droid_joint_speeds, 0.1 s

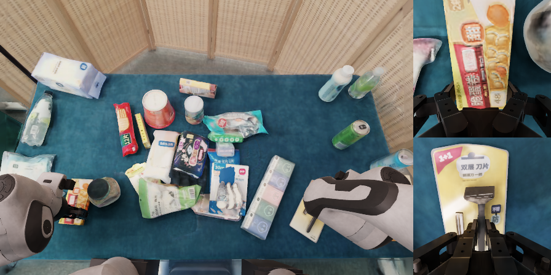R joints 16 2 -42 -171 6 164 -46, 242 -376 30, -12 7 -99, -51 -86 0, 10. L joints 27 4 23 -176 26 176 -19, 185 427 19, -8 0 -100, -4 -100 1, 68. Camera 147 2 851, 38 1 -93, 6 -100 2

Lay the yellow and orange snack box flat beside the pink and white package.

[0.00, 0.00, 0.00, 0.00, 0.00, 0.00, 0.00, 1.00, 0.12, 0.02, -0.09, 0.02, 0.11, 0.00, -0.08, 0.20]
